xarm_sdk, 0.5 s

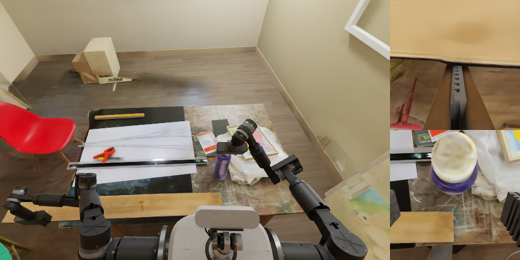R 502 -94 350, 38 0 -92, 1 -100 0, 79. L 202 953 7, -1 0 -100, 10 -99 0, 0. Camera -104 77 1237, 65 1 -76, 3 -100 1
right.set_servo_cartesian([502.1, -94.5, 349.8, 179.9, -22.4, 0.7])
right.set_gripper_position(843)
left.set_servo_cartesian([202.1, 952.7, 7.0, -180.0, 0.4, 5.8])
left.set_gripper_position(0)

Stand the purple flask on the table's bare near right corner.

right.set_servo_cartesian([535.9, -93.0, 359.3, 179.9, -20.0, 0.1])
right.set_gripper_position(850)
left.set_servo_cartesian([201.9, 952.8, 7.0, -180.0, 0.3, 5.8])
